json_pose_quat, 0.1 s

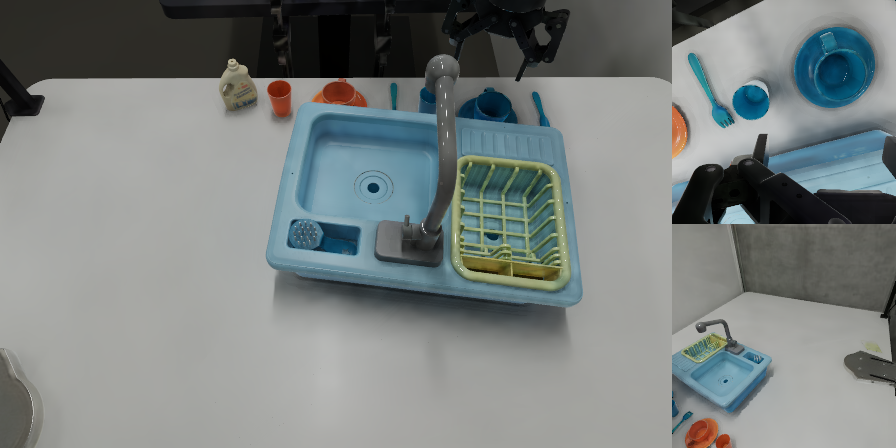R 387 204 140, 0 2 -100, 43 90 2, 88. Camera 867 -19 590, -46 0 -89, 1 100 0
{"arm": {"position": [0.387, 0.204, 0.140], "rotation": [0.001, 0.221, 0.975, 0.008], "gripper": 0.088}}

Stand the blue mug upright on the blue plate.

{"arm": {"position": [0.371, 0.164, 0.198], "rotation": [-0.002, 0.109, 0.994, -0.001]}}
